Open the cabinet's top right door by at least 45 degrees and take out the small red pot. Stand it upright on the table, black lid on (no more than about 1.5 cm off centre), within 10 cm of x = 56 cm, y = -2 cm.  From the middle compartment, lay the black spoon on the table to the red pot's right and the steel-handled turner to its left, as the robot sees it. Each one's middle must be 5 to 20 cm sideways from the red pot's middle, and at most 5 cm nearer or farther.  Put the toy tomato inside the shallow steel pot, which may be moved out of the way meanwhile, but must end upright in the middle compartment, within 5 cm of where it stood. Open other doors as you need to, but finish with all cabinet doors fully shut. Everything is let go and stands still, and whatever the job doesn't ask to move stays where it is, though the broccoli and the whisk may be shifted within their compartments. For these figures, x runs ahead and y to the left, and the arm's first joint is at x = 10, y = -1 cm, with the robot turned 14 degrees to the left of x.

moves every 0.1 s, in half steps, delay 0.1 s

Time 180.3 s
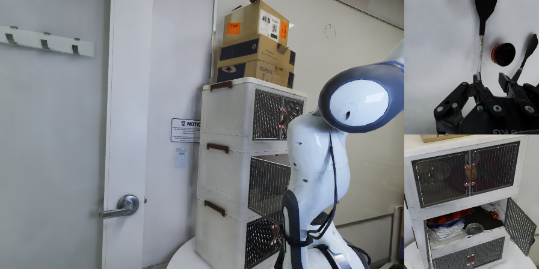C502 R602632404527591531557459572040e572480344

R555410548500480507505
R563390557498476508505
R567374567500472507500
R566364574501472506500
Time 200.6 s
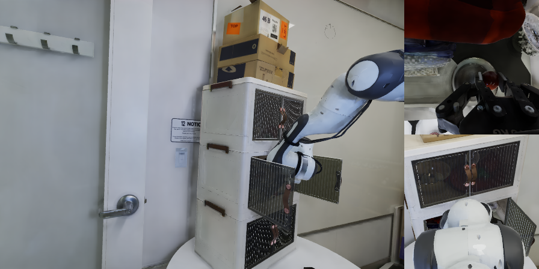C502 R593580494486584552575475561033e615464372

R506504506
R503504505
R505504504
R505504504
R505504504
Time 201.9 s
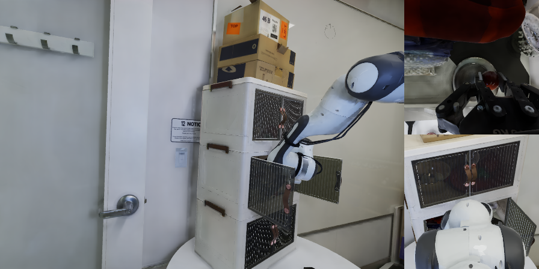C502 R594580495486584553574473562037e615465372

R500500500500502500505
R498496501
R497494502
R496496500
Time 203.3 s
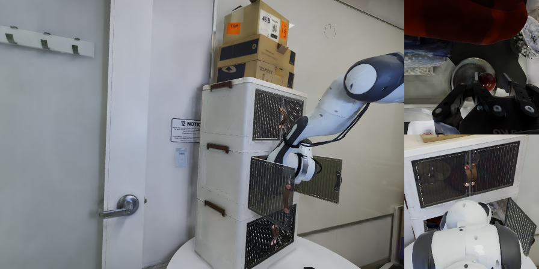C502 R594579496489583554570468563046e613465371

R505468478516466457500
R511466479515464456500
R515466482514462454500
R517468482512462455500
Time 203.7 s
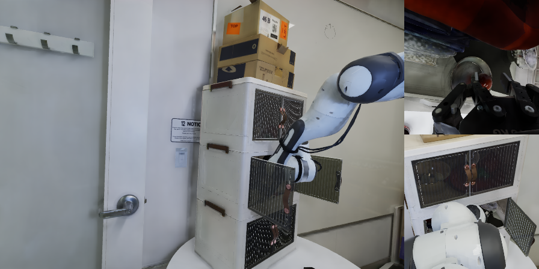C502 R593576496496580560552450569046e606464369

R522472482511462453493
R524476481510460454493
R524480478510460454489
R525484473511460453495
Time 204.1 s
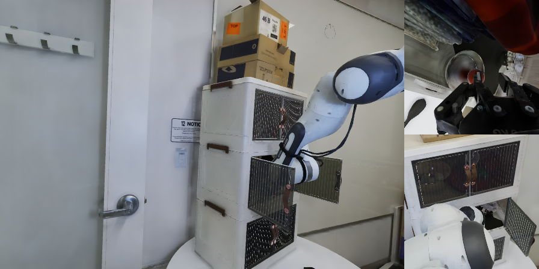C502 R594572496502576565526437573038e601464366

R524486471511466460491
R522490468511470468495
R520494467511474472491
R522496468510474475500
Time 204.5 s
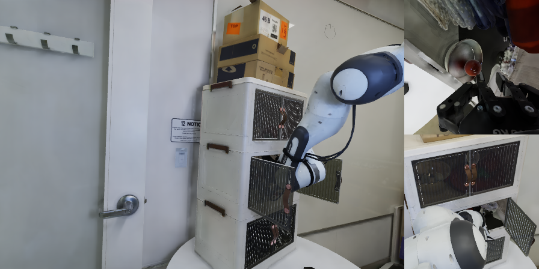C502 R597569494505571570504430571028e598463364

R522496468511476477492
R522496468511476477500
R521496469511476477492
R520496467511476477495
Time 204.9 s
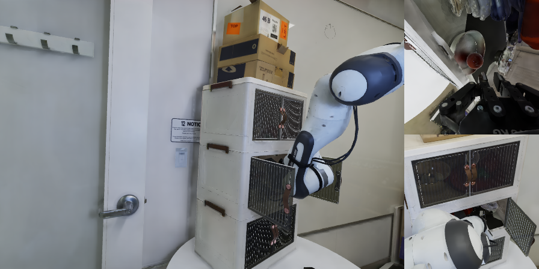C502 R599568491505566575490426567020e597463363

R520492460505480485493
R520488452499484491500
R522482447495486496493
R523474441492486498500
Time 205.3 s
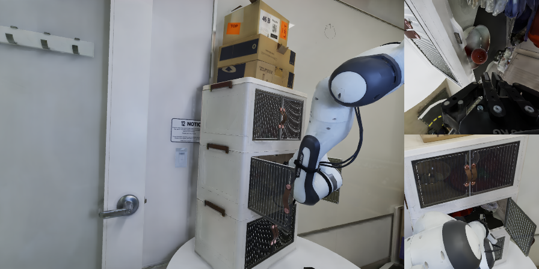C502 R601568488503564577480425563012e597463363

R521466435488488503494
R519464427485490509500
R513462422484490512494
R511460418482490513500
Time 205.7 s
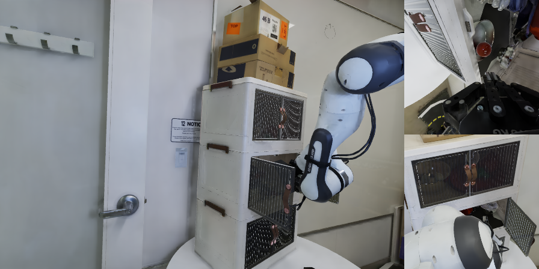C502 R605566483500567574478428565005e602456362

R508458413482492513500
R505456408481494514500
R503456402481496514500
R501456398481496514500
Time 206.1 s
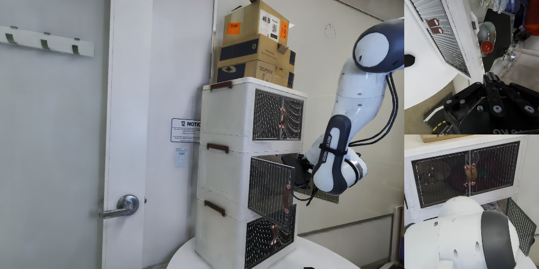C502 R608562475494572570480431569002e612445360

R500458404482496513497
R500460411484496512497
R500462420486496511498
R499466430486496508500
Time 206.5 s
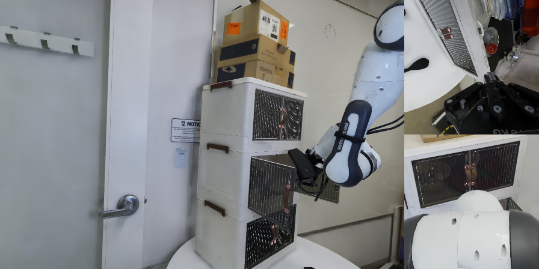C502 R609558465489576564484435574000e620436355

R497470438488498507500
R496476451491498505500
R494478456493496504500
R493480458493496504500
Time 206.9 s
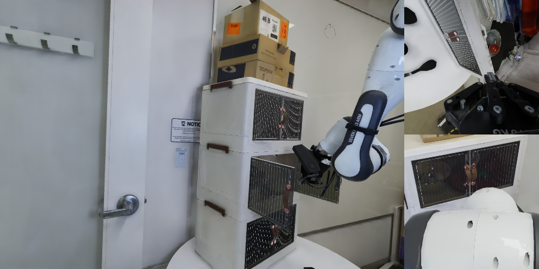C502 R610555460487578561486438577000e626431352

R496480458493496504500
R497478460495498503500
R497476460495498503500
R494480464495498503500e531474470
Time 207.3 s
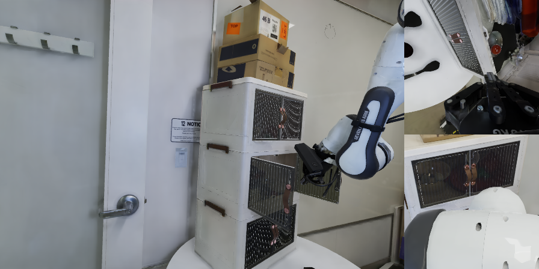C502 R611554457486579559487439578000e628429350

R493482469
R496484474
R500484477
R499486479
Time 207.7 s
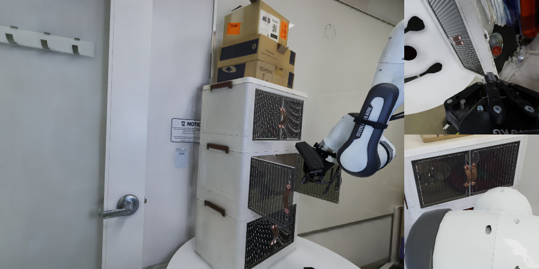C502 R610553456485580558489440579000e630428349

R497486480501494497500
R498488482
R500490488
R500494493
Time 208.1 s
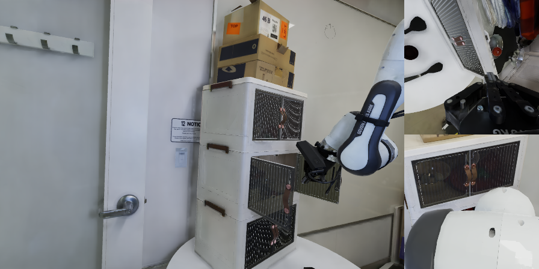C502 R610552454484580558487440579000e631427347

hold
hold
R499504503
R500504504
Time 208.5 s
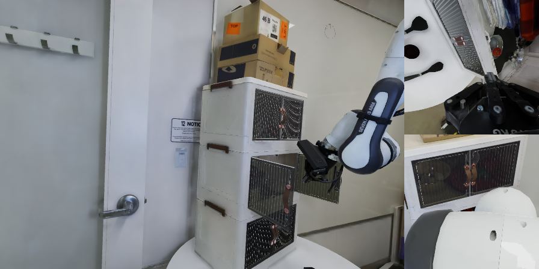C502 R610551453484580558486440579000e632426346

R500504504
R500504504
R500504504
R500504504
R500504504
R499504503
R486496478
R472488451501500502500
R462480427502500503500
R465472428
R467464419505498504500
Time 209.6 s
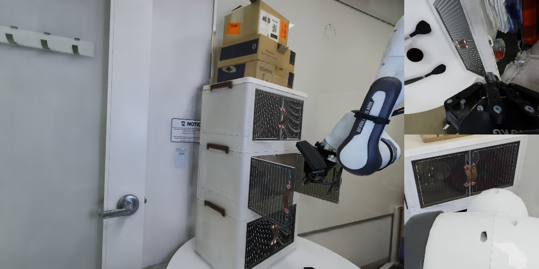C502 R606552448484580557487441579000e629425344

R470458413505500504500
R468456405505500504500
R473460418
R471460414
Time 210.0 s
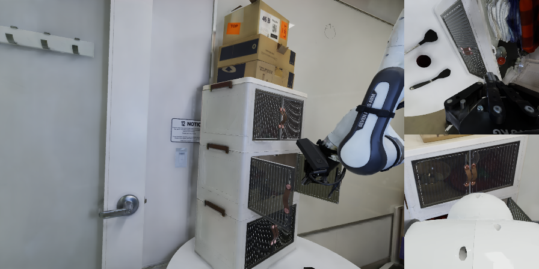C502 R601549437482580558488440579000e627421337

R471458414505498504500
R469456407505498504500
R474460422505498504500
R474460420505498504500
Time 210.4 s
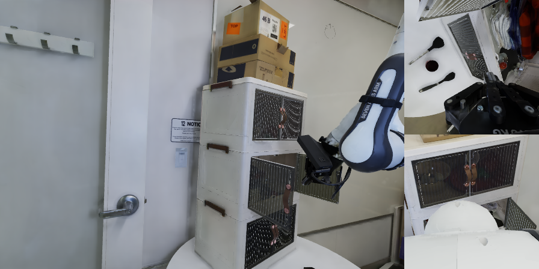C502 R595546426481579558488439579000e626417329

R470458417506498506500
R465456409506498506500
R468460421506498506500
R465458420506498506500
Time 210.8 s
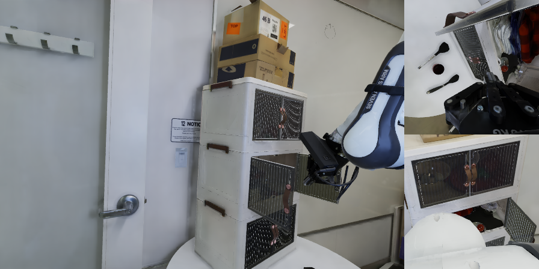C502 R591543415480579559489439578000e627414321

R464456419506498506500
R461456414506498506500
R467460427508496505500
R457462433508492505500
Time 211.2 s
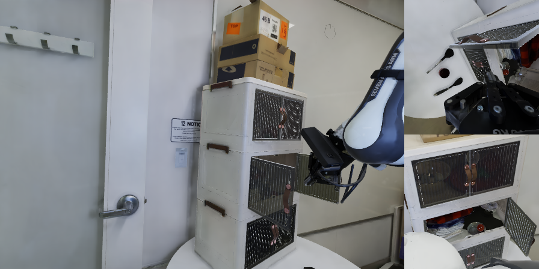C502 R585540404479578559490438578000e628412313

R446466439508488505500
R435468439505484504500
R447472455505488504500
R440476467505484504500
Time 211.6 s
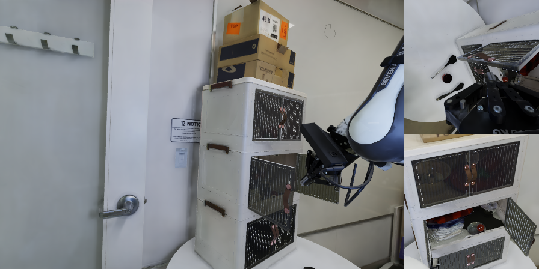C502 R577538395475577559486437577000e629412307

R429480476504482502500
R419484479504480502500
R420484514504486502500
R427488549502492503500
